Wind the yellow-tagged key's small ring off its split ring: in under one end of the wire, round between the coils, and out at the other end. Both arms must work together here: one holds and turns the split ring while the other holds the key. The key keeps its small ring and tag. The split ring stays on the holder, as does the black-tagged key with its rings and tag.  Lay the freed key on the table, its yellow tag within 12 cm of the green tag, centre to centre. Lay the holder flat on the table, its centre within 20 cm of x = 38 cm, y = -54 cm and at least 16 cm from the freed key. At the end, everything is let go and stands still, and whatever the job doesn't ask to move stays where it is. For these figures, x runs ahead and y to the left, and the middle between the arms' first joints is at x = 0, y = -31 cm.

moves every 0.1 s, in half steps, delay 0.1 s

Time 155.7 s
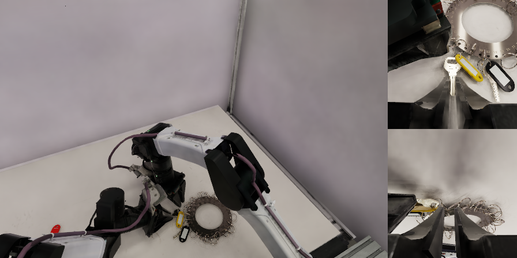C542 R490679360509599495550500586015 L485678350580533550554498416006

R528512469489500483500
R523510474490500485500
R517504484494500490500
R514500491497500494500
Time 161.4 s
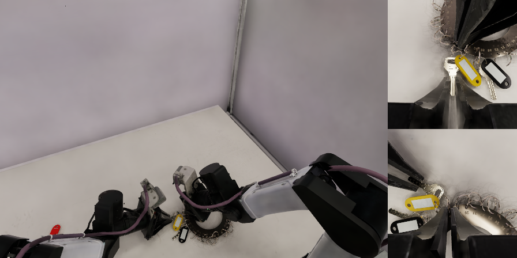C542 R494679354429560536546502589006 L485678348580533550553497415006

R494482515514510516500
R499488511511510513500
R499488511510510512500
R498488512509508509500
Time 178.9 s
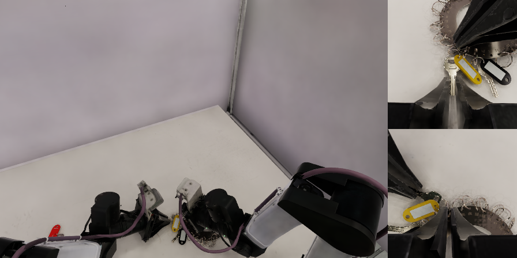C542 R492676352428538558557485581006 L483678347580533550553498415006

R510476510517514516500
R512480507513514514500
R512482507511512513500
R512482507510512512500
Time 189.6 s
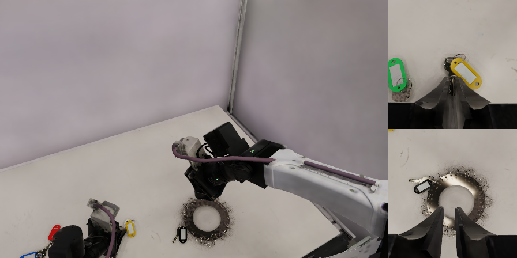C542 R503649350441575530545500589016 L450679341536536586593499462006

hold
L500500500498500499514
L500500500498500499513
L500500500498500499511
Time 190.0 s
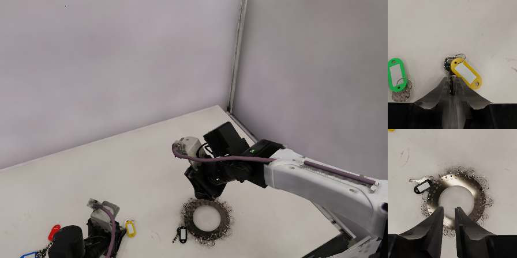C542 R503649350441575530545500589016 L450679341536536586593499462012

hold
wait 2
L499492497
L498482492
L493466483
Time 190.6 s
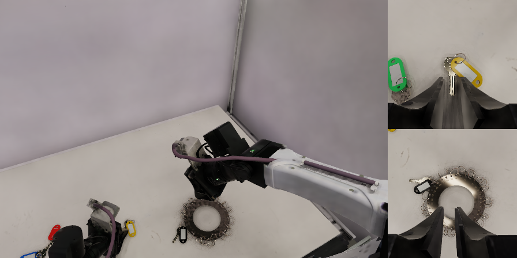C542 R503649350441575530545500589016 L450680340535538586593499462018

L490446476
L484424462
L477414454
L475416444
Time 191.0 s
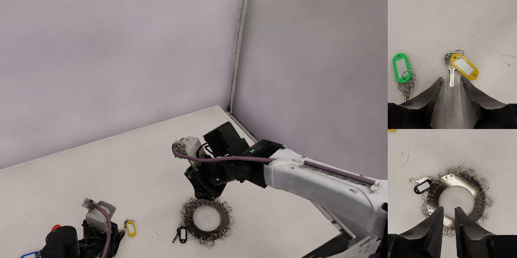C542 R503649350441575530545500589016 L448672336534537587593499464018

L477426436
L483442439
L486458441496506500500
L492474451493506501500
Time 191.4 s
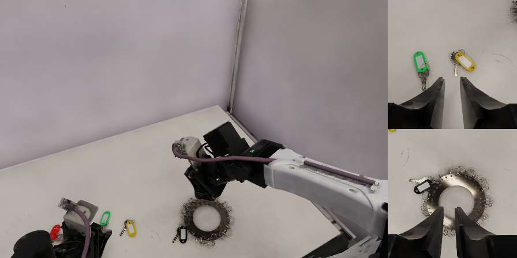C542 R503649350441575530545500589016 L444658329533533588594500465018

L494486456493506501500
L498496470493506501500
L501502478494504499500
L503504486
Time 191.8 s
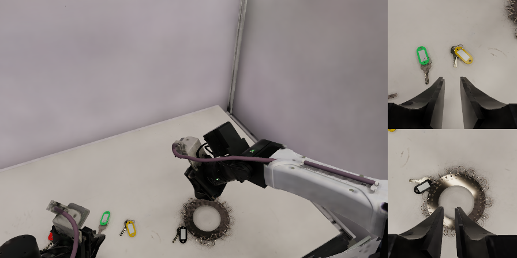C542 R503649350441575530545500589016 L443656325534536587593500464018

L504502488
L505498491
L505496491
L504496493
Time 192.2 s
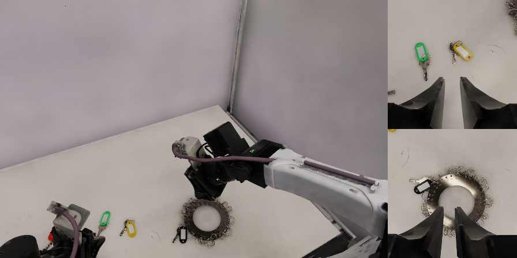C542 R503649350441575530545500589016 L443657324534537586593499464018

L502494496
hold
hold
hold
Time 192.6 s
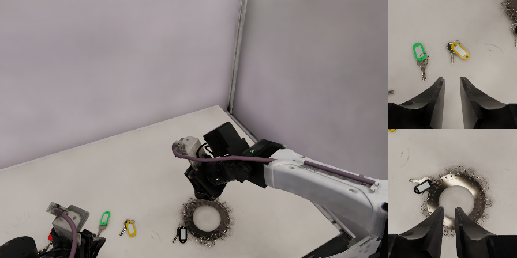C542 R503649350441575530545500589016 L443657324535537586593498463018

hold
hold
hold
hold
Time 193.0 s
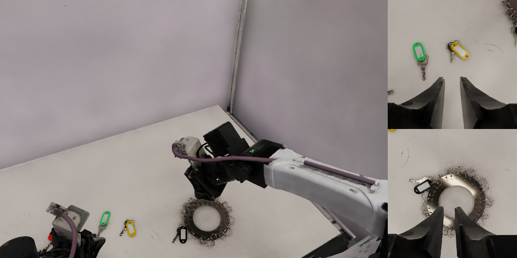C542 R503649350441575530545500589016 L443657324535537586593498463018

hold
hold
hold
hold
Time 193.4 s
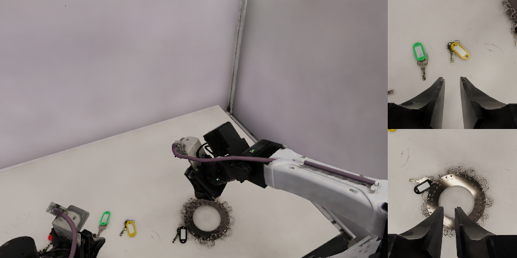C542 R503649350441575530545500589016 L443657324535537586593498463018

hold
hold
hold
hold
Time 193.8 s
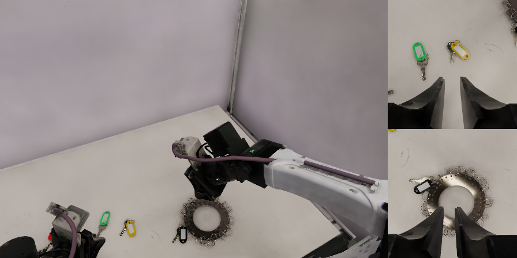C542 R503649350441575530545500589016 L443657324535537586593498463018

done
